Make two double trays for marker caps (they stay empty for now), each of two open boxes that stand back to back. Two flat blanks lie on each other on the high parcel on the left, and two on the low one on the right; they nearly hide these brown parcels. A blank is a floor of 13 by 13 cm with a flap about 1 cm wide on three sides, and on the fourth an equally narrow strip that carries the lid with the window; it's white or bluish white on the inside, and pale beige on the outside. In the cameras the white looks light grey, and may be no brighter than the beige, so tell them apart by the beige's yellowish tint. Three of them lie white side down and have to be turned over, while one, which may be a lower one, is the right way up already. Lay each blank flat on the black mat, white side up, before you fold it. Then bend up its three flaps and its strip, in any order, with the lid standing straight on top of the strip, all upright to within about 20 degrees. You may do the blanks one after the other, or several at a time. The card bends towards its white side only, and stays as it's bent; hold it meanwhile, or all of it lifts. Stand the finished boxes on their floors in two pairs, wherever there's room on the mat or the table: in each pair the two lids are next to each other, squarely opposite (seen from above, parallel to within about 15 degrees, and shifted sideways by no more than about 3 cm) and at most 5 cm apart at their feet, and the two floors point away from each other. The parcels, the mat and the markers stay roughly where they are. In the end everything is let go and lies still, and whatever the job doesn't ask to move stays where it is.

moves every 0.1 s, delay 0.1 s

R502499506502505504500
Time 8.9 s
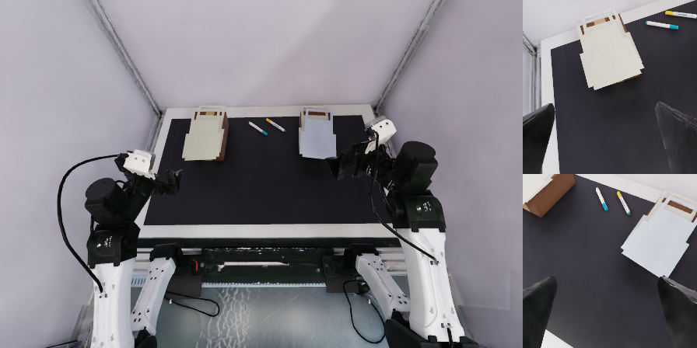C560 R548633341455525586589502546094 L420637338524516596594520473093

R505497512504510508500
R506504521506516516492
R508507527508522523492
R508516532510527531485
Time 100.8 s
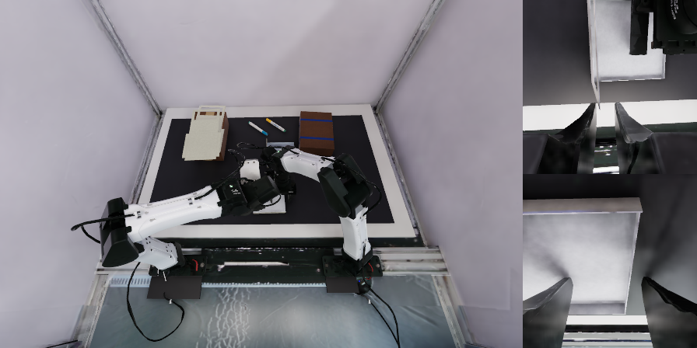C560 R508714341502600497600498499057 L484678327510578561599490496013

R513498500501499500480 L467489528517512517507
R516498499501500499466 L454492541524517524510
R516498499501500498479 L444495548529520530505
R514498498501500498480 L438496554534522533509
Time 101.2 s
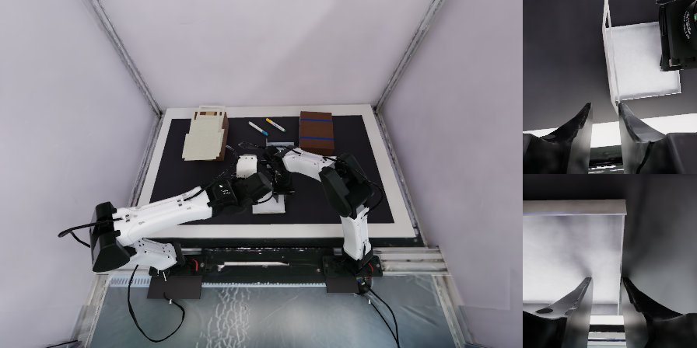C560 R510714341501600496600499499019 L477675335509569572599503485022

R510498498501500498493 L439492557537523534506
R509497498 L440487558540524534509
R508495498 L444481558543525534506
R512493498501499499500 L443480554543525534509
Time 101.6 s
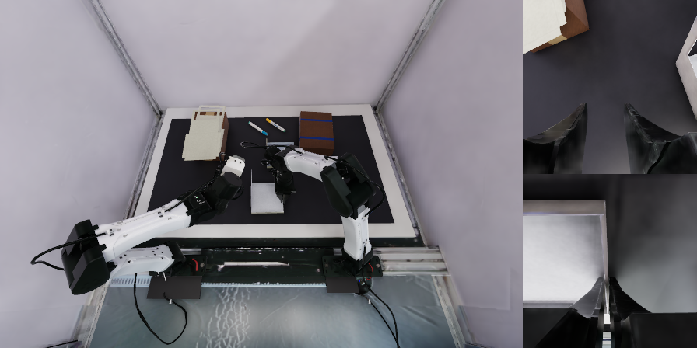C560 R511714341501600496600499498003 L456678349505548588588539474032

R516490498502498499500 L443482550544525535506
R528489499502497499500 L447490541536522531507
R537487500502496499500 L453497533530520528500
R549487501503496500500 L465505522519516522500
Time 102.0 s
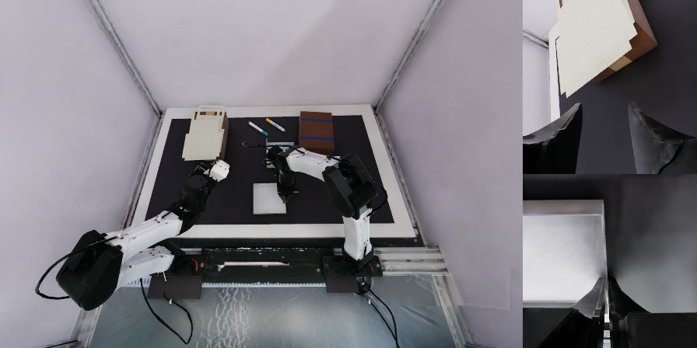C560 R514714341502600495600498499002 L434682362505526596570568478041

R556489501504496500500 L481507512511513515500
R563492499503495500500 L498497505508511507500
R564493500503495500500 L505498500505508502500
R564495501503494500500 L504501497503506501500
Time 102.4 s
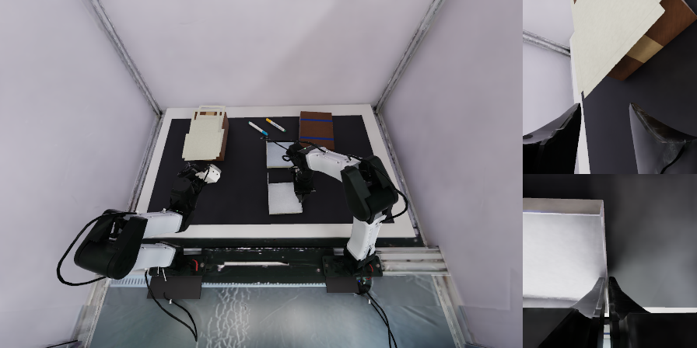C560 R531712340501600495600499499002 L425687367507520598558579480042

R563496499503494499500 L503504495501505501500
R563497498503494499500 L503506494500505501500
R563497497503494499500 L503505494500504501500
R564497498503494499500 L503505494500504501500
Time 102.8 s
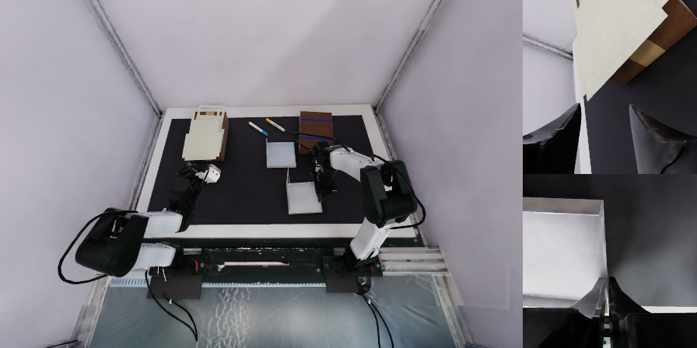C560 R551712340501600495600499499002 L425686368508519598558579480042

R564497497503494499500 L503504494500504501500
R563497497503493499500 L503504495500504500500
R563498496502493499500 L502501498
R562498496502494498500 L502498500
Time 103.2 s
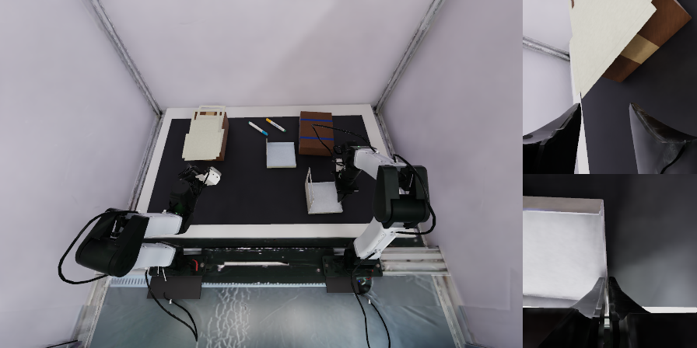C560 R570712340500600495600500498002 L425688366510520598557580478042

R562498497502495498500 L501498501
R556499499502496498500
R552501502502497498500
R540504503501497498500
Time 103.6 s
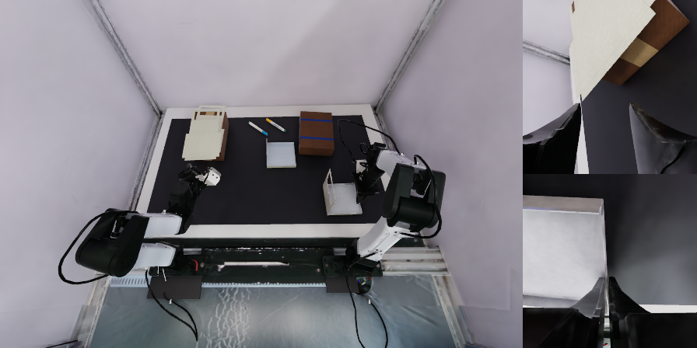C560 R588711338500600497600500497002 L426687366512519598557579478042

R531506503501498498500
R519505502
R512504502501499499500
R508502503
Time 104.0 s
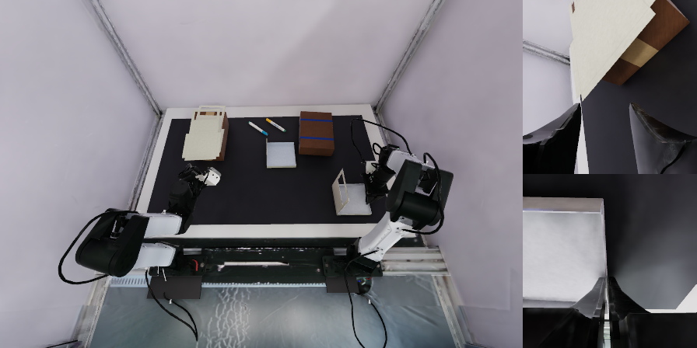C560 R596713337500600497600500496002 L426687366512519598557579478042

R506501503
R505501503
R505500503
R505500503
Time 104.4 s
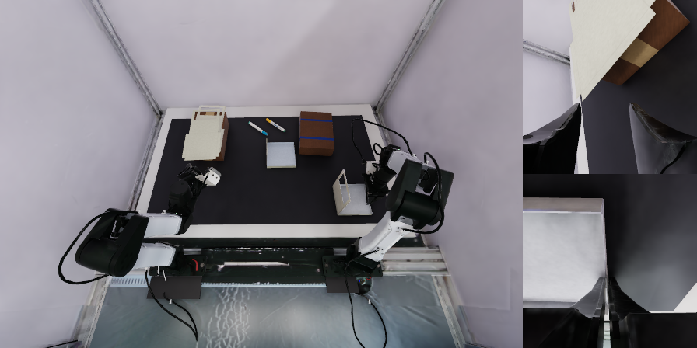C560 R597713337500600497600500497002 L426687366512519598557579478042

R504500503
R503500502
hold
hold
